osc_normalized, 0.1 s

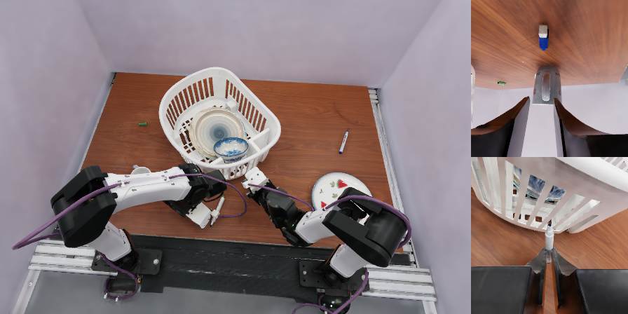R 268 -66 71, 84 48 -26, 55 -75 37, 8. L 202 209 85, 26 41 -87, -87 50 -2, 34. Camera -122 -12 906, 49 2 -87, 7 -100 1

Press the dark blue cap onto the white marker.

[0.000, 0.000, 0.000, 0.000, 0.000, 0.000, 1.00, -0.004, -0.007, -0.031, -0.047, 0.035, -0.008, 0.22]
